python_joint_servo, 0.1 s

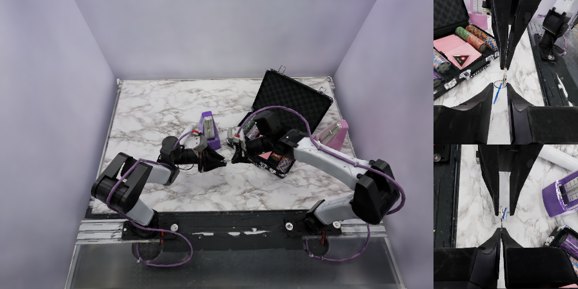R joints 39 80 56 -23 -40 -35, 209 -10 160, -2 83 -55, 100 1 -2, 2. L joints -27 89 22 68 62 -10, 213 30 145, 2 -100 -1, -98 -3 17, 19. Camera -171 60 941, 50 -1 -87, -2 -100 0
right.servo_j([0.675, 1.393, 0.978, -0.409, -0.705, -0.612])
right.gripper.move(0.002)
left.servo_j([-0.470, 1.555, 0.376, 1.187, 1.076, -0.173])
left.gripper.move(0.019)

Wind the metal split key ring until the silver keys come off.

right.servo_j([0.675, 1.393, 0.978, -0.409, -0.707, -0.612])
right.gripper.move(0.000)
left.servo_j([-0.437, 1.614, 0.410, 1.235, 1.118, -0.553])
left.gripper.move(0.007)
